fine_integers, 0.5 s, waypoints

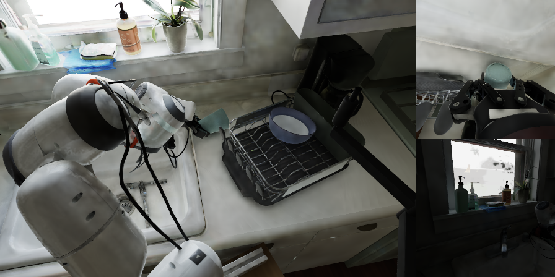R 565 -313 26, 1 -61 -79, 100 2 -1, 66. Camera -81 -51 835, 57 -25 -78, -40 -92 0
56482,-31294,2588,18211,18592,-6298,6581

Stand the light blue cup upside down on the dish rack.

53884,-31558,20538,16874,24237,-5923,2608
